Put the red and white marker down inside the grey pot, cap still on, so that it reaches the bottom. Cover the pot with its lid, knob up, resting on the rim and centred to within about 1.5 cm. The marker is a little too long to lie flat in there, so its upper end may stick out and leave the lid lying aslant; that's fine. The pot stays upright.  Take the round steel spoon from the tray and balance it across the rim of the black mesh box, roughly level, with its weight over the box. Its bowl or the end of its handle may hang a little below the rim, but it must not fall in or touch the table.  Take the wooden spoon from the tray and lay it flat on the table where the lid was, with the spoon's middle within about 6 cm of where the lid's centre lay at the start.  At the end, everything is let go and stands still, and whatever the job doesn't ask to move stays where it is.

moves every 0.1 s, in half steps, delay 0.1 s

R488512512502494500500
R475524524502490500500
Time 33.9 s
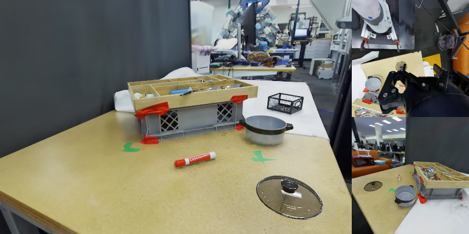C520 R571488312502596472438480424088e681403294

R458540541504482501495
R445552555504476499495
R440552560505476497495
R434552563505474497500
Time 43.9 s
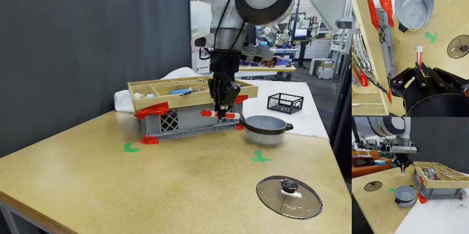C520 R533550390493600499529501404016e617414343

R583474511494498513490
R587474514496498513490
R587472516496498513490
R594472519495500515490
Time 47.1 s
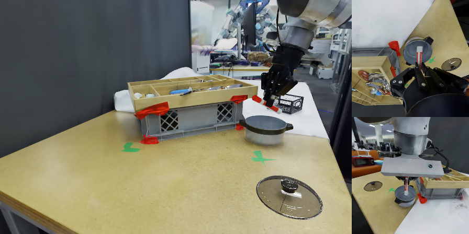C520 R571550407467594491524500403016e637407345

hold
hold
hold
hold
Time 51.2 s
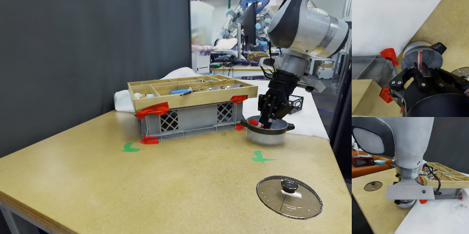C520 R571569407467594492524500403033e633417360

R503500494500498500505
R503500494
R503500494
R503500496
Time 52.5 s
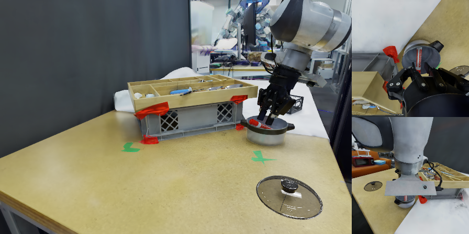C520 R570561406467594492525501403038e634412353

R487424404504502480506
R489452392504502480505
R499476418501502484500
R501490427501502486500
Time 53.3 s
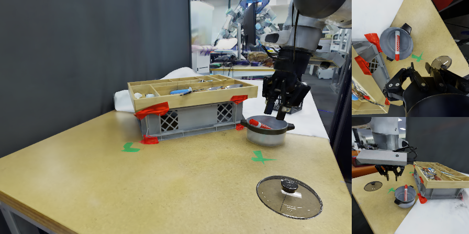C520 R566552381479598493526499404044e634403333

R484500430506504489506
R480500419506504489505
R483500436506502491500
R482498434505502493500
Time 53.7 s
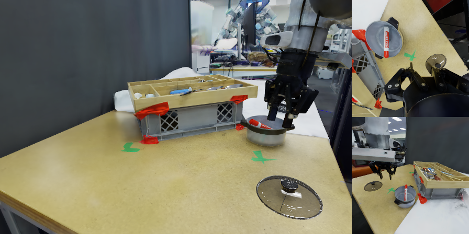C520 R564553370484599494526498403050e633402329

R482498430506504491500
R478500419506504491500
R479498435505504493500
R478500431505502493506
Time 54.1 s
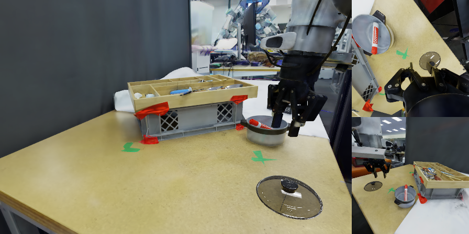C520 R562553359489599495526498403050e633402326

R478500429506502491506
R478502423506502491500
R480502433505502493500
R484510444503502492500
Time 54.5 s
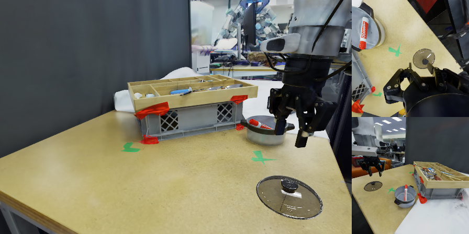C520 R560554348493600497526499403057e632401323

R487518459503504492500
R488524467503504492500
R487528471501504492500
R486528475501502492500
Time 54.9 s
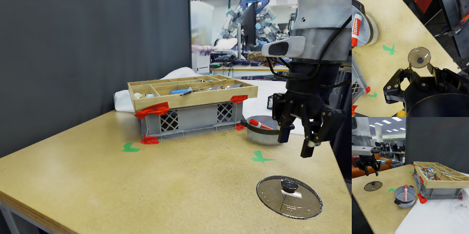C520 R559556343496600499526500403057e630402322

R485526481501502494500
R482524485501502494500
R478522488
R476522489
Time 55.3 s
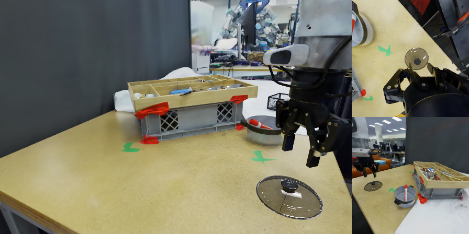C520 R560558340498600500526500403057e628402323

R475522491501504496500
R477518494
R478514498
R480512500
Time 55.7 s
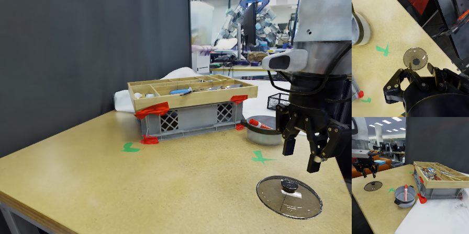C520 R560559338499600500525500403056e627403324

R479510502
R479510502
R479508502
R484508501
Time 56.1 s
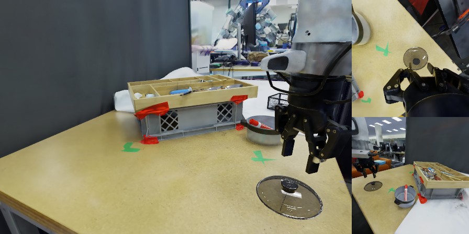C520 R559560338499600500525500403056e626404324

R490508500
R496506501
hold
hold
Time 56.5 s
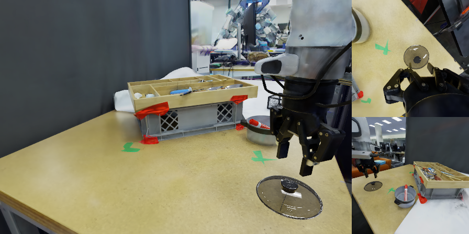C520 R557561338499600500524500403056e624405326

R504496501
R504494499
R502494498
R502494498
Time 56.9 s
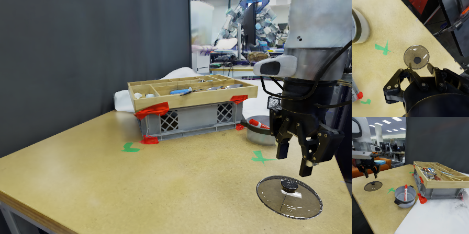C520 R557561338500600500524500403056e624405326

R502494500
R502494500
R502494500
R502496498
hold
R502500498
R505500497
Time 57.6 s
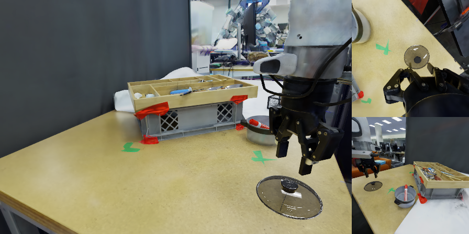C520 R557561339500600500524500403056e624405325

R505502497
R505520497
R505536497
R502538498
R496548499
R492550501
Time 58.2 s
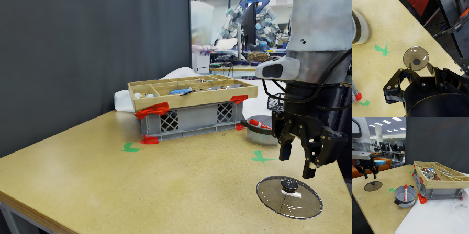C520 R559563338502600501525500403056e622406326

R489550502
R487546502
R485540503
R483538505
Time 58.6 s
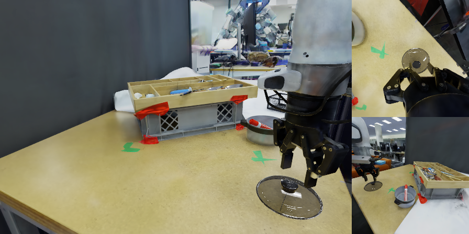C520 R560568338502600500525500403056e619408328

R481536505
R481536505
R481534505
R483528505
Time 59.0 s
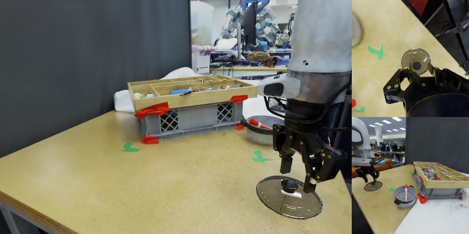C520 R560570337502600500525500403056e616409329

R482522507
R482518507
R482516507
R482516507
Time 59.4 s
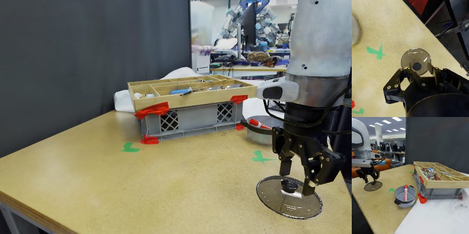C520 R559571338501600500525500403056e615410330

R487516506
R491514502
R496508501
hold
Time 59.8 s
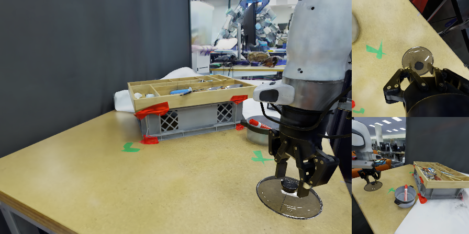C520 R557574338500600500524500403056e613412331

hold
R500496500
R502496500
R502496500
R502496500
R502496500
R502496500
R502496500
R502496500
R502496500500500500460
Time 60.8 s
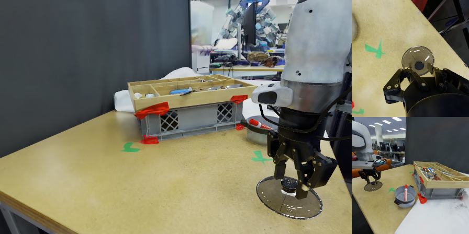C520 R557574338500600500524500403056e612412331

R502496500500500500460
R504496499500500500460
R504498499500500500460
R504498499500500500466
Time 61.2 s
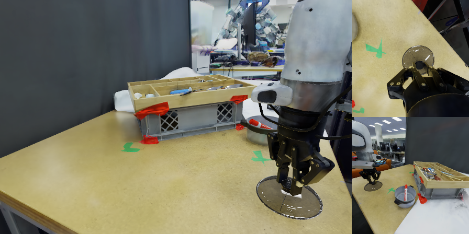C520 R557573338499600500524500403031e613412331

R507500497500500498468
R506500499500500500468
R504500499500500500468
hold
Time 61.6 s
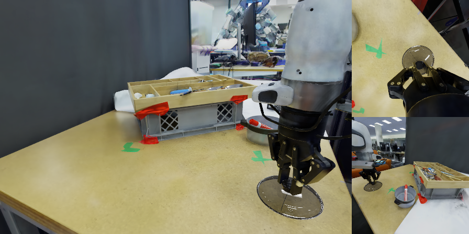C520 R557573338500600500524500403031e613412331

hold
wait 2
R498478502
R498456500
R501418508
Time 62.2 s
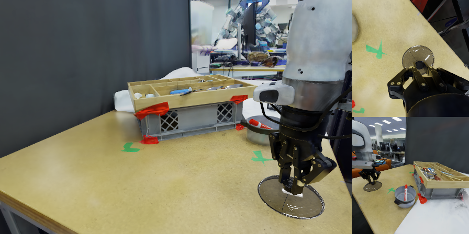C520 R557572338499600500524501403031e615410330

R507386516
R518372544498498500490
R528368568
R535396584500496500490
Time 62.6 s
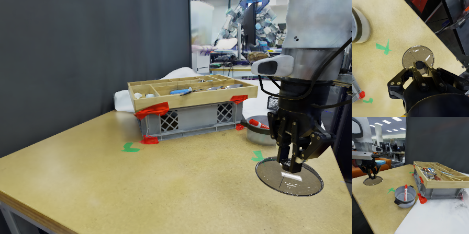C520 R556557343498600500523500403031e626404325

R539424588
R534450581498496502490
R532474583496496501490
R529486587494496501490
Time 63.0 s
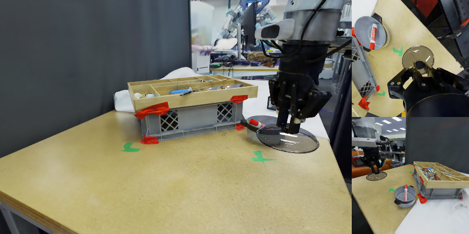C520 R561546356496600502523502403031e636400320

R525492586494496499490
R520496589494496499490
R514496592494496499490
R509498593494496501490
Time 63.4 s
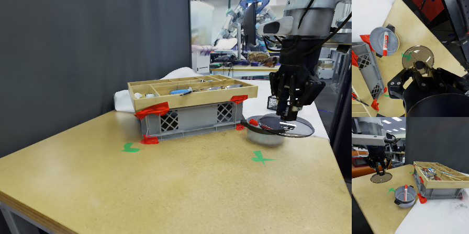C520 R566545369496600502523503403031e638400322

R509504597494496501490
R508508599492496501490
R507510597492496501490
R506512599492496501490
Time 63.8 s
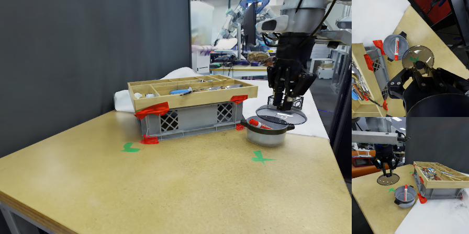C520 R570543383495600503523504403031e638400326

R505512596492496501490
R504514590492496501490
R499514571492496501490
R495524558492498501490
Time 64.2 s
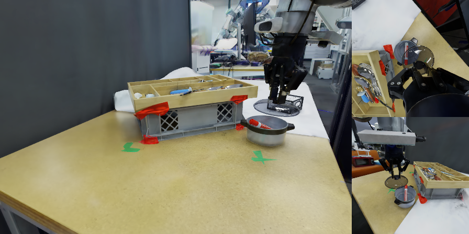C520 R573543396495600503523504403031e637402331

R494530546492498501490
R493534539492496501490
R492534535492496501490
R492532533491496502490
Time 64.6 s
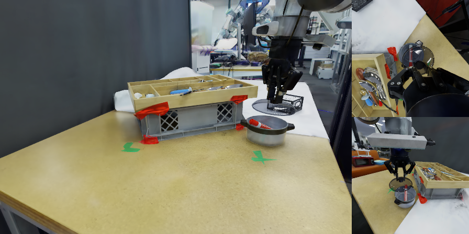C520 R573546400495600502523503403031e635403335

R492528533493496503490
R490526531493498503490
R490526531495498503490
R491526529495498503490
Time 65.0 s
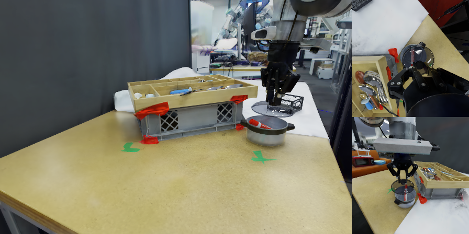C520 R574548403495600501523502403031e634404338

R489524526495498503490
R488520522495496503490
R488516520495496503490
R487514516495496503490
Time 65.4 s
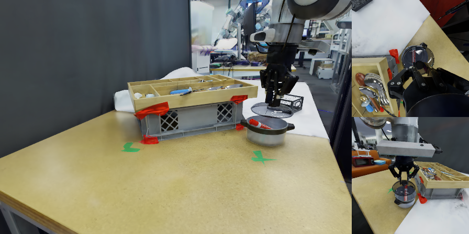C520 R574549404495600500524501403031e633405339

R487514514
R489514514
R490514512
R493510507
